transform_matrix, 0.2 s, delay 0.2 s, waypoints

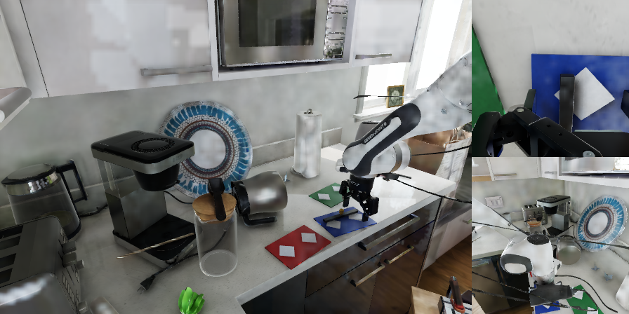R 346 -362 13, 3 -3 -100, -80 60 -4, 88. Camera 281 533 576, 49 -78 -38, -85 -52 -3
matrix: -0.598 -0.801 0.030 0.346 -0.802 0.597 -0.027 -0.362 0.004 -0.040 -0.999 0.013; gripper: 0.088

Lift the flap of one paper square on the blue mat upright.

matrix: -0.595 -0.803 0.033 0.347 -0.803 0.594 -0.034 -0.364 0.008 -0.047 -0.999 0.013
